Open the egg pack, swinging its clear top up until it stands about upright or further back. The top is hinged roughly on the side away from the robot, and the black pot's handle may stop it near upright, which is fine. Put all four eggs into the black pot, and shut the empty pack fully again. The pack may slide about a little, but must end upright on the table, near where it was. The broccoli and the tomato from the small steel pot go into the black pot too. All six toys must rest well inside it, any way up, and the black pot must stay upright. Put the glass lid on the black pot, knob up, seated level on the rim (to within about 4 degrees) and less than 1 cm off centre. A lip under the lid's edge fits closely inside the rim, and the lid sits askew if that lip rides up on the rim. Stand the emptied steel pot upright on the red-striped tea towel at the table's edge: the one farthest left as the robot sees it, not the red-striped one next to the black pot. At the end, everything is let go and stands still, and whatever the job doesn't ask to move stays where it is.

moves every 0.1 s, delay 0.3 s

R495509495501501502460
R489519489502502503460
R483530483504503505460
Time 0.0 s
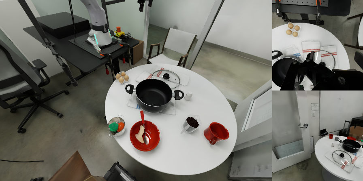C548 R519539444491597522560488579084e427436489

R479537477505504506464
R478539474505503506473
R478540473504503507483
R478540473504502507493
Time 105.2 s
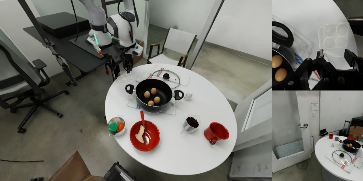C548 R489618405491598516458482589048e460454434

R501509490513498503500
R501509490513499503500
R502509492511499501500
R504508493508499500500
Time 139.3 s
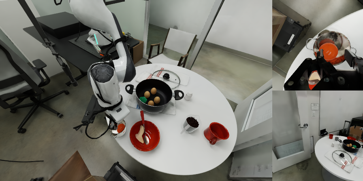C548 R479635312499600498504502600048e454499403

R501500502
R502500502
R502500501
hold
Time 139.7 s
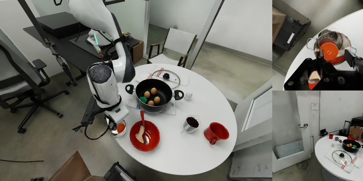C548 R479635312500600499503501600048e454500403

hold
hold
hold
R498502500499502501500
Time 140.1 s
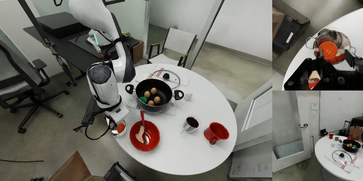C548 R480635312501600500503500600048e453500403

R498505499499504501500
R497508498499506501500
R496509497499507501500
R496507496499506501500
R496504496499505501500
R497502496499504501500
R498500497499504502500
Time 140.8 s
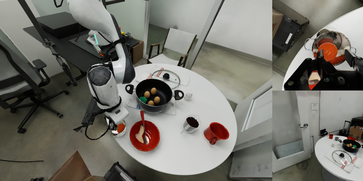C548 R479637313501600501505499600048e453501402

R498500498499503502500
R498500499499503502500
R498500499499502502500
hold
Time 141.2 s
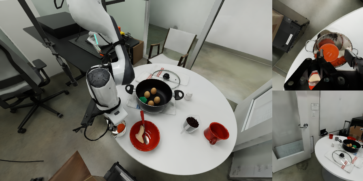C548 R479638312502600501507499600048e453502402

hold
hold
hold
hold
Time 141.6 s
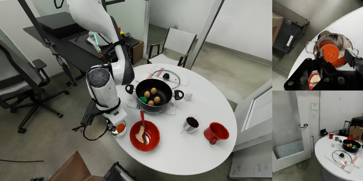C548 R478638312501600501509499600048e453502402

hold
hold
hold
hold
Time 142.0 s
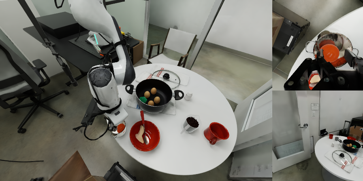C548 R479638312500600500509500600048e454502402

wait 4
R501503500
R502506500
R502507500
R502509500
R502511499
R502510498
R502511497
R502512497
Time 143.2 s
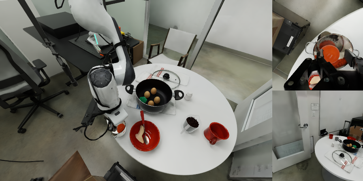C548 R478639312499600500509500600048e454503402

R502511497
R502511497
R502512497
R502511497
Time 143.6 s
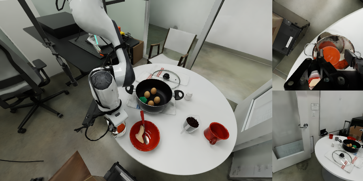C548 R478641313499600500509500600048e454505402

R503511497499501500507
R503511497499501500507
R503511497499500500505
R503511497
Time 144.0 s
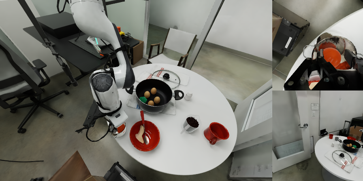C548 R478644313500600500509500600048e454507402

R504510497
R505510497
R506509496
R508507496
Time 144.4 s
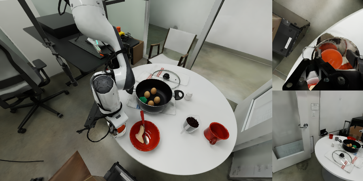C548 R478647313500600500509500600055e454509401

R507506496
R505504497
R502503498
R499503499
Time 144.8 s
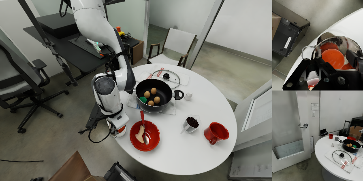C548 R479648312500600499509501600054e455511401

R499503499
R499503499
R499502499501501500460
R499502499501501500460
R499503499501500500460
